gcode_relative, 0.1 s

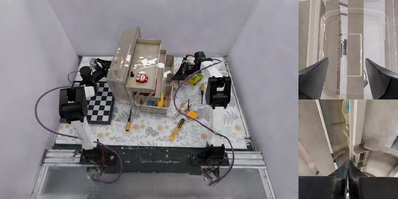R 468 -125 117, 11 90 -42, -7 -42 -91, 0. L 487 219 205, 75 -66 1, 2 4 100, 70. Camera -190 -3 947, 52 3 -86, 1 -100 -2

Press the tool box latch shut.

T1 G91 G1 X0.0 Y0.0 Z0.0 A-0.3 B0.0 C0.0 S0.0
T2 G91 G1 X-0.3 Y0.4 Z-0.1 A0.0 B0.0 C0.0 S70.0
